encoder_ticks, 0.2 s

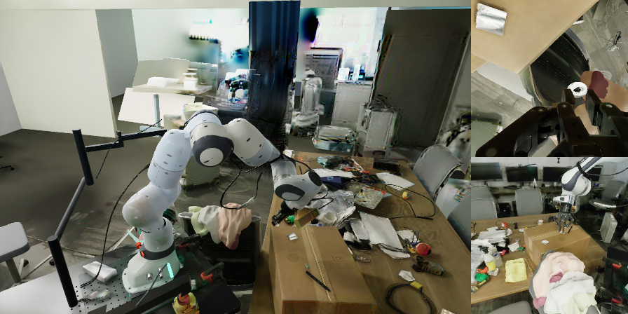R joints -54 26 36 -119 13 126 -126, 519 -79 399, -10 47 -88, -98 -18 2, 19. Camera -205 -900 1215, 48 78 -41, 85 -52 0
1438,2346,2462,689,2193,3483,610,19

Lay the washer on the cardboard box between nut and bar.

1479,2405,2417,732,2165,3545,678,0
